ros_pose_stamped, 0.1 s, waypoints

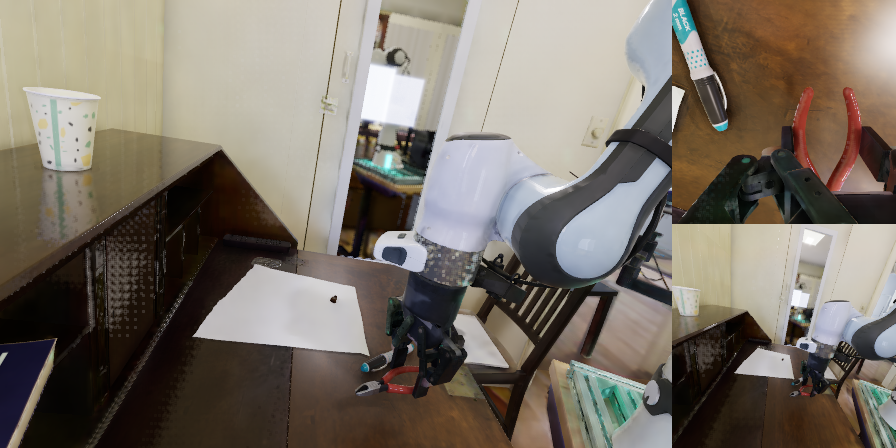R 378 119 63, 2 1 -100, -76 65 -1, 49. Camera 360 595 424, 31 -89 -32, -91 -38 17
pose: {position: {x: 0.3785, y: 0.1188, z: 0.0633}, orientation: {x: -0.415, y: 0.910, z: 0.001, w: 0.010}}
gripper: {position: 0.0489}

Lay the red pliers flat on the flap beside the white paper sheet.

pose: {position: {x: 0.3735, y: 0.1345, z: 0.0302}, orientation: {x: -0.413, y: 0.910, z: 0.001, w: 0.021}}
gripper: {position: 0.0088}
